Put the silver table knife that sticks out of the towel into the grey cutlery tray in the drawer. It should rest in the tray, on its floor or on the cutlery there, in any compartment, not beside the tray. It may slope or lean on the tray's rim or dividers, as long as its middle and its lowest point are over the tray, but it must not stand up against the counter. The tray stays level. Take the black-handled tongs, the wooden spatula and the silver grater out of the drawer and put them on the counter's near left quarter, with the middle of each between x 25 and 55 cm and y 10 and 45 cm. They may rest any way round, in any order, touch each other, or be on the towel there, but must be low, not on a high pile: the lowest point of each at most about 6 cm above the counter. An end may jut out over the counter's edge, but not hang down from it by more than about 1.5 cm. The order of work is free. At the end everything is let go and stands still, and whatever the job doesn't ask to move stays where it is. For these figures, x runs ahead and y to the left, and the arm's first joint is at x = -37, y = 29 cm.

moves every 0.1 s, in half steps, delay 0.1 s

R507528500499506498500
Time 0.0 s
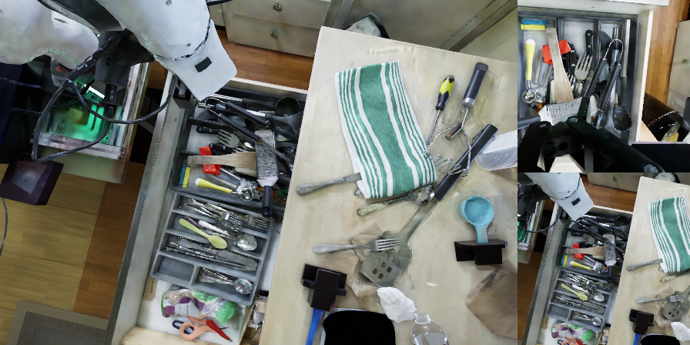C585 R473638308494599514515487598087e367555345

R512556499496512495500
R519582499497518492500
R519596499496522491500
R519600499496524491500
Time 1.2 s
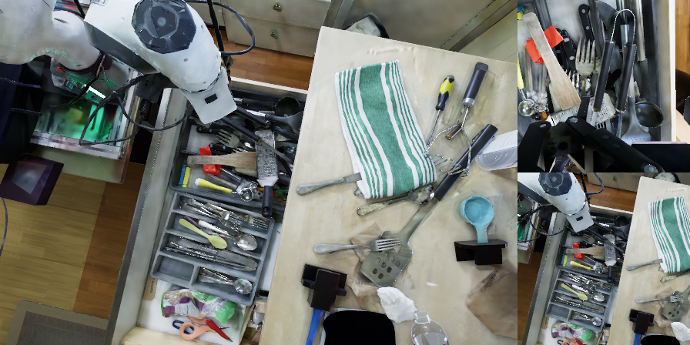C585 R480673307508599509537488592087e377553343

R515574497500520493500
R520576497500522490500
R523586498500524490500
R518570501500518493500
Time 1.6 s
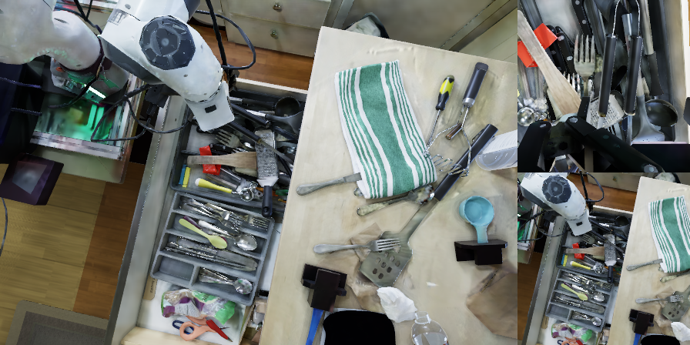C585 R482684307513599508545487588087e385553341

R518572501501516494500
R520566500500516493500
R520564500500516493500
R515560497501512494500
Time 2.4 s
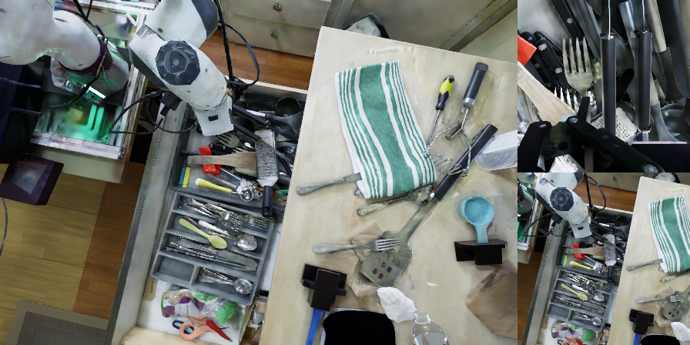C585 R485701308518598506555485582087e402554338

R513522491
R515520489
R516520488
R517520490
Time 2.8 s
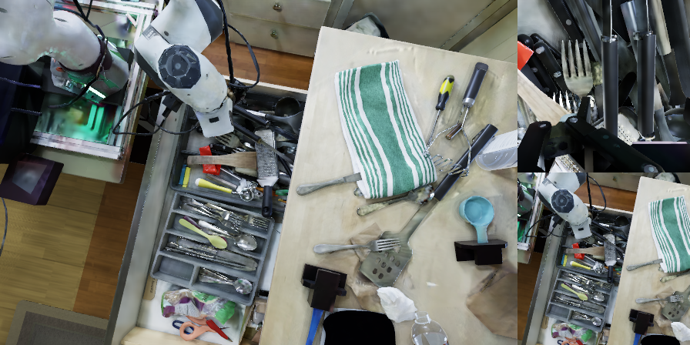C585 R485704308518598507555485582087e406555338

R516514491
R513508491
R511504492
R511500492
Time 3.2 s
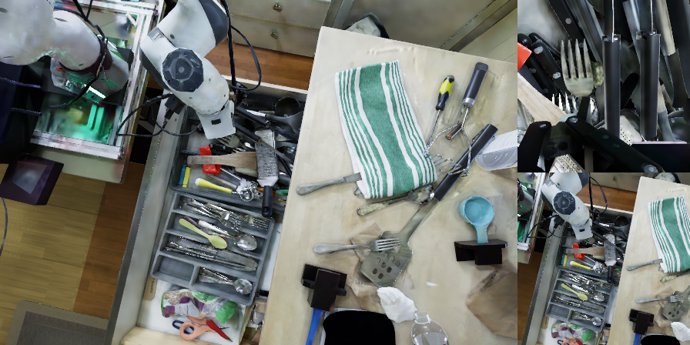C585 R486706307517598506555485582087e409556337

R511498492
R511498495
R508500494
R505502496
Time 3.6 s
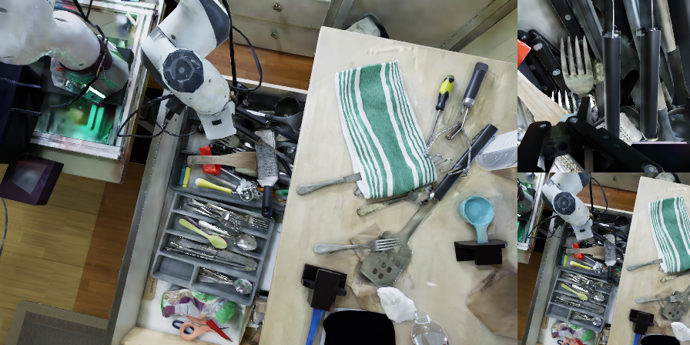C585 R487706307519598506555485582087e410556337

R503502498
hold
hold
hold
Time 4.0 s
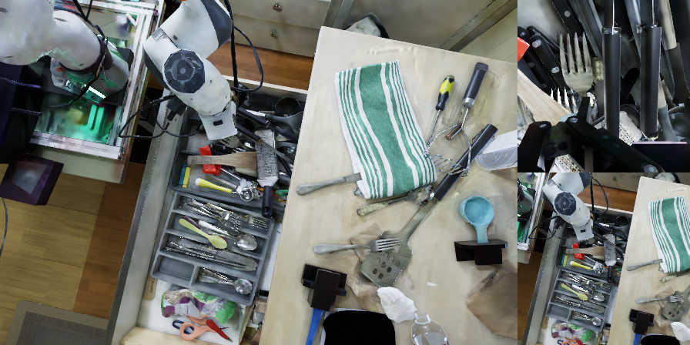C585 R487706307519598506555485582087e411556337

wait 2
R504518502
R509538506
R513554508
R516560508500496503500
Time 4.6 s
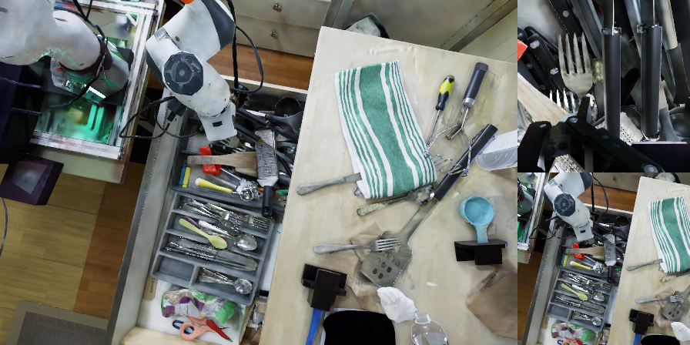C585 R488709307520598506555484582087e414557337

R516558508
R515550504
R514540499
R510532497
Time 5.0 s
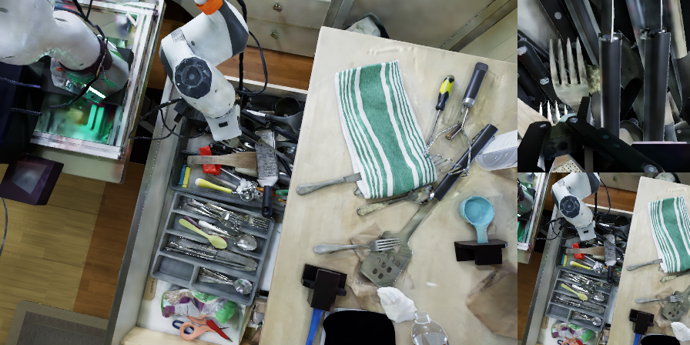C585 R489717309518598506554485583087e423561337

R510526497
R508518497
R509516498
R507516500
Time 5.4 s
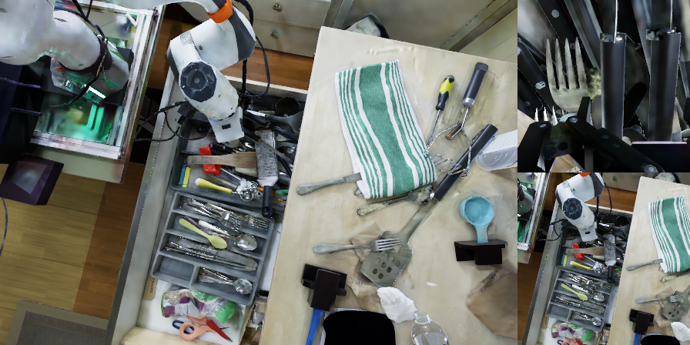C585 R490720308518598506554485583087e427563337

R507516500
R507512500
R506508498
R504504499
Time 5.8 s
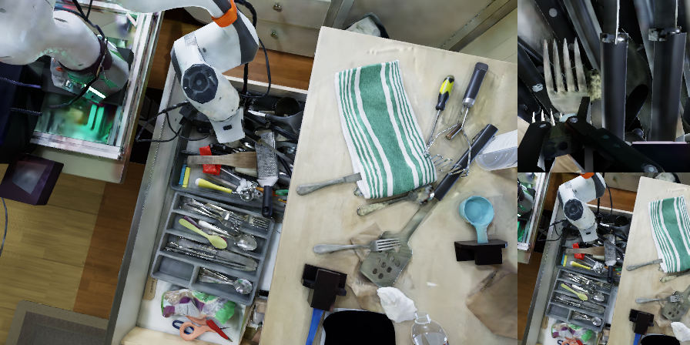C585 R490722308518598506554485583087e429564336

R504500499
hold
hold
hold
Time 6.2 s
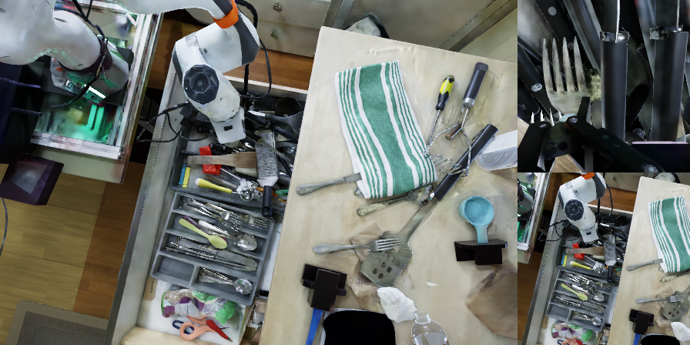C585 R491722308518598506554485583087e429565336

hold
R500500500500500500460
R500500500500500500460
R500500503500500500460
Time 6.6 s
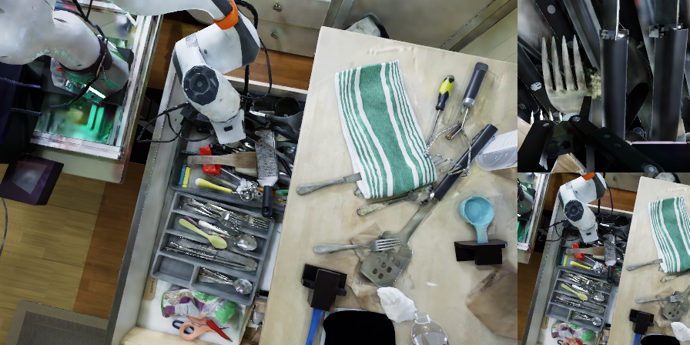C585 R491722308518598506554485583074e429565335

R498500501500500500460
R498500501500500500460
R498500501500500500460
R498500501500500500460
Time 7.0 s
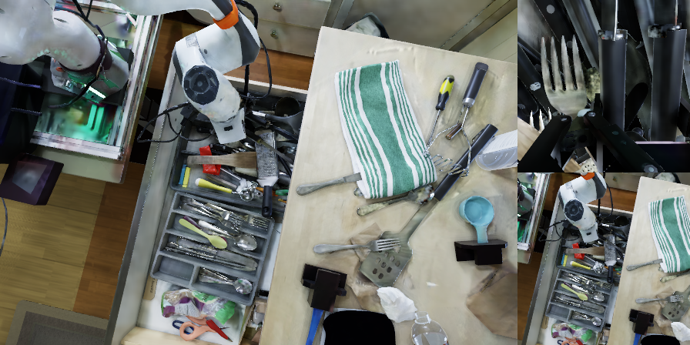C585 R491722308518598506554485583065e429564335

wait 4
R491480502
R484462505
R458434511
R434408521
R427374536
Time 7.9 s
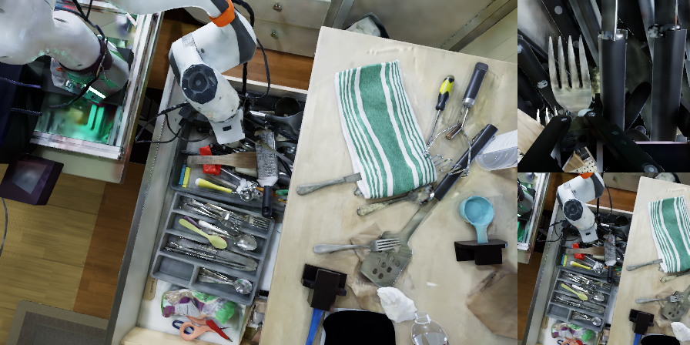C585 R488719307517598504553487584065e423562336

R428348550
R442374550508502497490
R455366548508504497490
R465360540506504498490
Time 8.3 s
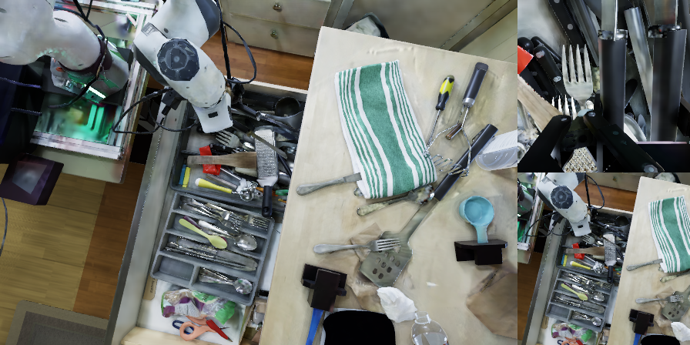C585 R483702311518598505552486584065e401555339

R474360532
R477362527
R475402521
R475440513
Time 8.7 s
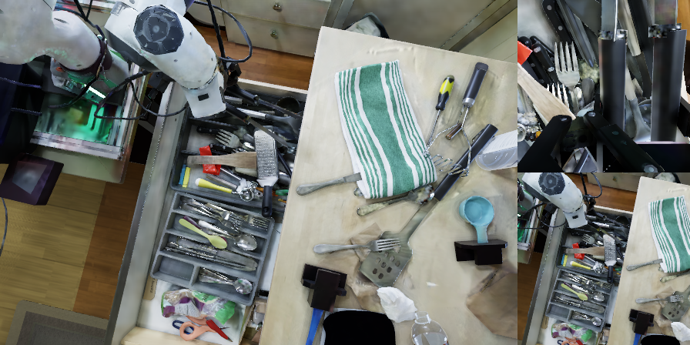C585 R483684315520598507552484584065e382553343

R475474506
R475492503499502506490
R477498502500502507490
R482496503
